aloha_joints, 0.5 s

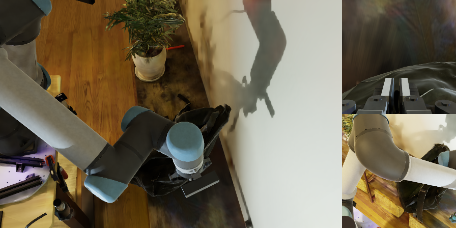R joints -223 -62 94 -124 -81 35, 587 -308 578, 13 9 -99, -97 -20 -14, 5. Camera 469 -583 1333, 11 56 -82, 98 -20 0
[-3.886, -1.082, 1.641, -2.166, -1.415, 0.619, 0.06]

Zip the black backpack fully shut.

[-3.887, -1.067, 1.627, -2.146, -1.431, 0.668, 0.00]
